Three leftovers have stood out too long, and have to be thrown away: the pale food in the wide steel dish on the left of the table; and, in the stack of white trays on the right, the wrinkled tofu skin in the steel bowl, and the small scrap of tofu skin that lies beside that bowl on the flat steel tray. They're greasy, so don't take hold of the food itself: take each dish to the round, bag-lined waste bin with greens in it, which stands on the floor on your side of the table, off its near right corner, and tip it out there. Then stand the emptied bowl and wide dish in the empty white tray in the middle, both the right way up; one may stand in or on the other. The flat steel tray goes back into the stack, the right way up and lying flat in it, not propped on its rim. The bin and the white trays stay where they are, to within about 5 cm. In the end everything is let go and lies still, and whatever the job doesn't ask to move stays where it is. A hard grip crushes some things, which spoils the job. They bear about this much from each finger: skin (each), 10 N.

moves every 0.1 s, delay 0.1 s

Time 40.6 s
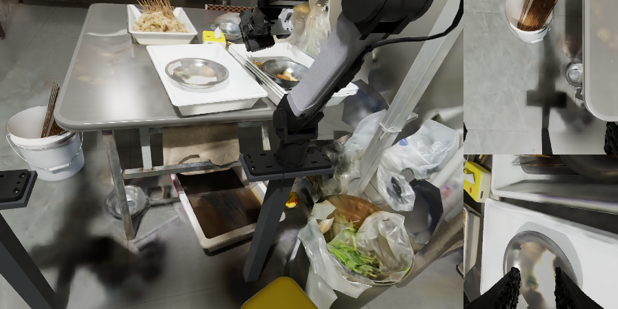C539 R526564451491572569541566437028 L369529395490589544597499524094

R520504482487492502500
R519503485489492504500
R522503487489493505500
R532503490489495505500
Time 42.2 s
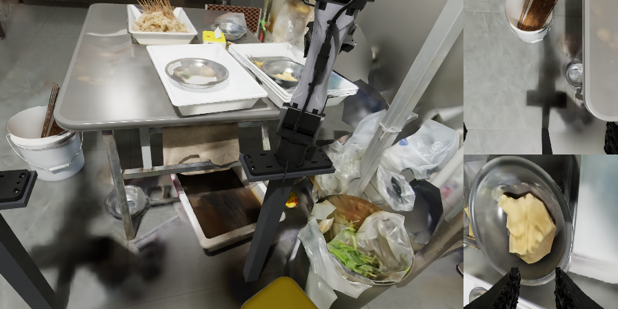C539 R570569449490587548533549419028 L369529395490589544597499524094

R497503493496496507500
R498503493496497508500
R498503493496497508500
R497504493496497508500
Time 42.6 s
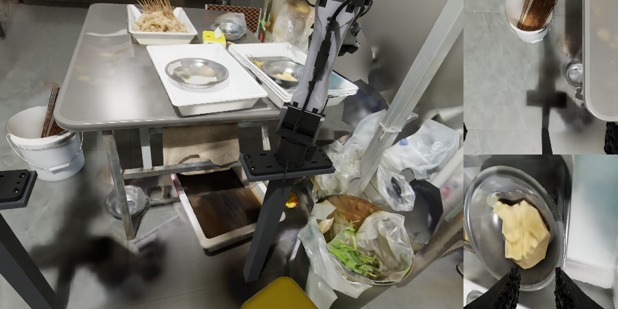C539 R573570449490588547533547418028 L369529395490589544597499524094

R495504493497497508500
R492502493497497508500
R490501494498496507500
R489501494498496507500
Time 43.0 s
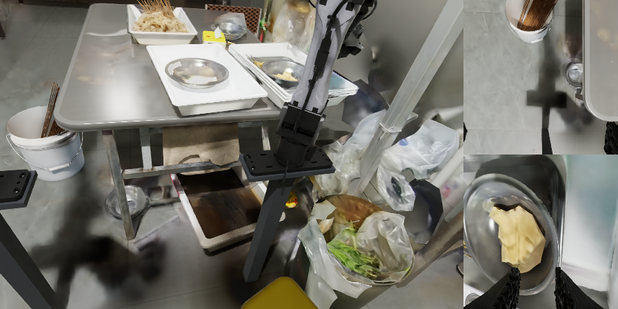C539 R575570449490588546533547418028 L369529395490589544597499524094

R489501494498497507500
R489501494498497508500
R490501495498498507500
R493501497498498505500
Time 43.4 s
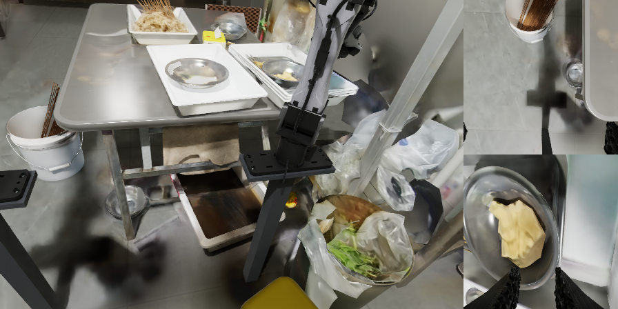C539 R573570448486588545533547418028 L369529395490589544597499524094

R495501498499499503500
R498500499
hold
hold
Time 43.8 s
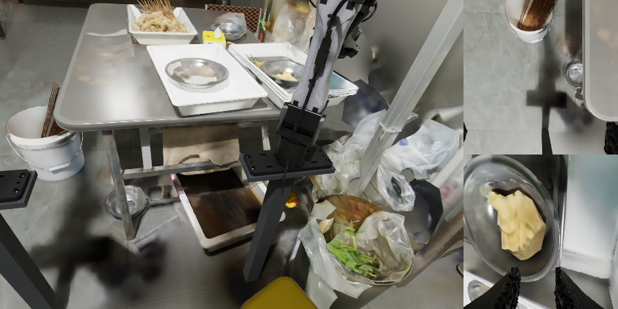C539 R572570447482588544532547418028 L369529395490589544597499524094

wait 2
R500508500
R499516500
R497531501
R496543503
R497536506
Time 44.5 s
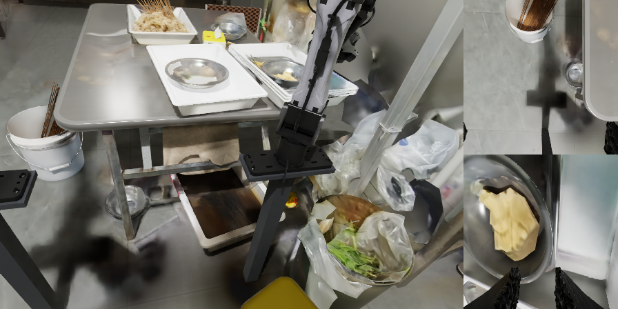C539 R571575446481589542532546417028 L369529395490589544597499524094

R498529513503501498500
R497522519505500497500
R496523520504501497500
R495525518502501498500
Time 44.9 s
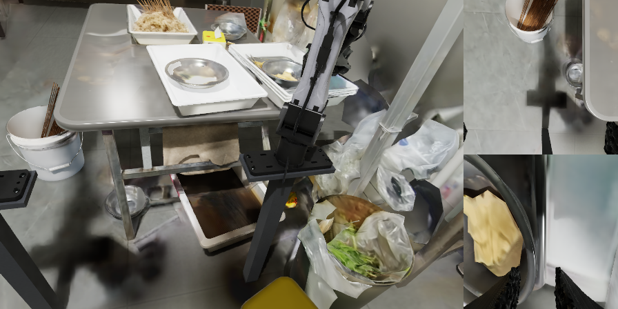C539 R570584448480589542532546417028 L369529395490589544597499524094

R497520515502502498500
R498516513502502497500
R500511508502503497500
R500509506501503497500
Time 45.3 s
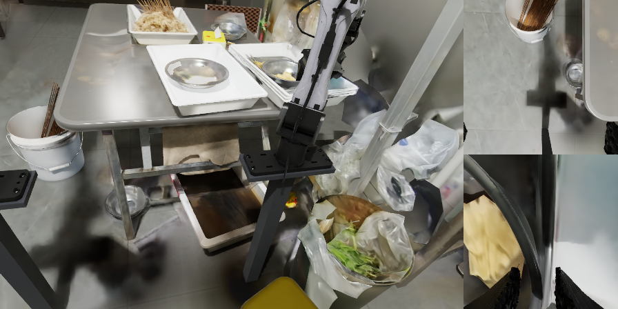C539 R569588451480588543533547418028 L369529395490589544597499524094

R501508503500503498472
R500508502500502498472
R500509501500502498491
R500508501500502498495
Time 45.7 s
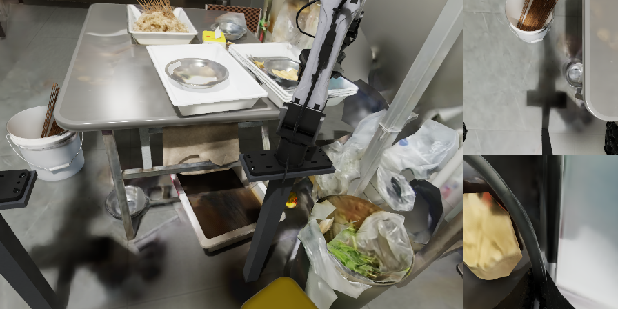C539 R569589452481588544532548419006 L369529395490589544597499524094

R500508500499502498495
R499507499499501499495
R499495496
R500484493497501500495
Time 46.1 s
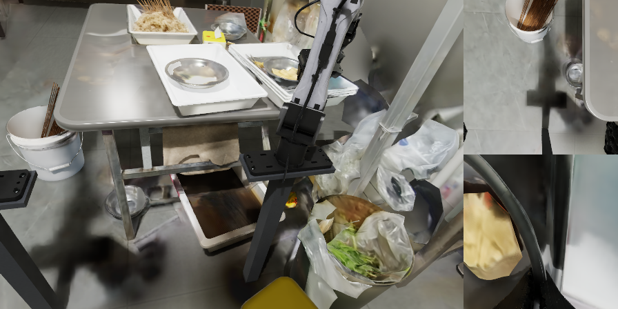C539 R569589454482587546532550420006 L369529395490589544597499524094

R501464490497501500495
R502444489497501500495
R503435491
R503433495
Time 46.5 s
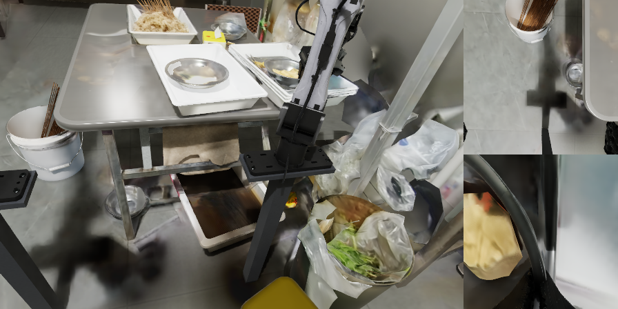C539 R569587451482589541531545416006 L369529395490589544597499524094

R501450496503499499495
R501467494
R501477495
R502477498504499499495
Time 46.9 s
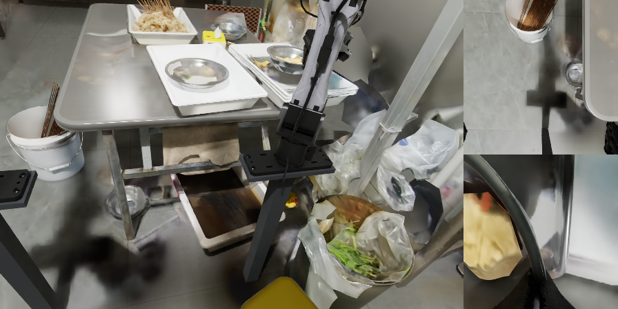C539 R569575451483590540531544416006 L369529395490589544597499524094

R503476502506499499495
R504475504507499499495
R504477504507499498495
R502482504506498499495
